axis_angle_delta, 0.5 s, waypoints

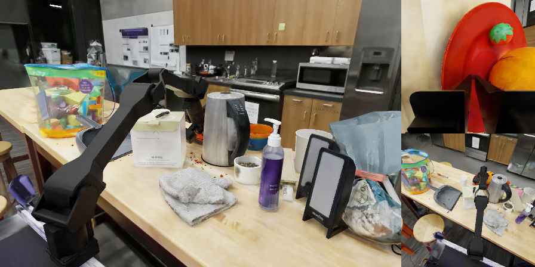R 622 133 33, 55 11 -83, 83 -16 53, 4. Camera -163 -399 362, 78 54 -33, 57 -82 -1

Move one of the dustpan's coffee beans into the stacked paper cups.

position: 0.0 0.1 0.1; rotation: -0.37 0.87 0.32 0.2; gripper: 1.7
